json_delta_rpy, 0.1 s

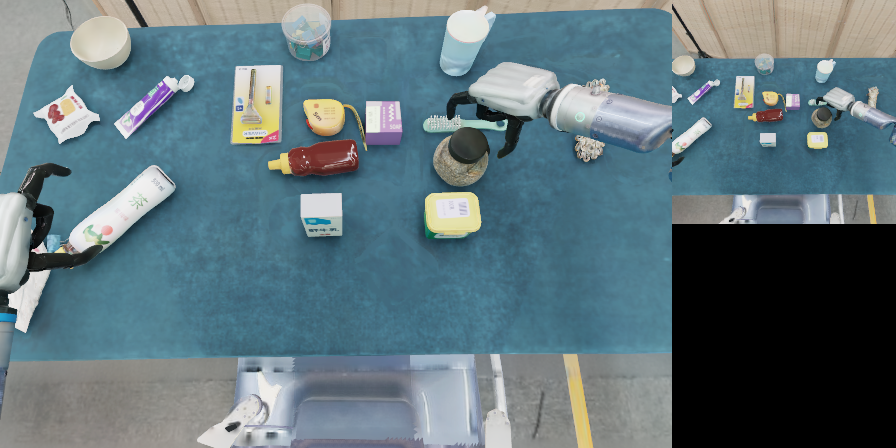R 515 -204 115, -35 34 -87, 69 72 0, 92, tips -33 75 127, -43 156 129, -41 81 83, -51 85 62, -65 76 51. L 337 354 227, 57 -38 -73, 82 27 50, 91, tips -17 72 137, -11 152 144, 11 77 95, 23 85 78, 40 86 69. Camera 150 0 715, 33 4 -94, 1 -100 -4

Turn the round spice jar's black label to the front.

{"right": {"position": {"x": -2.1, "y": 1.5, "z": -6.0}, "grip": 0.95}, "left": {"grip": 1.00}}
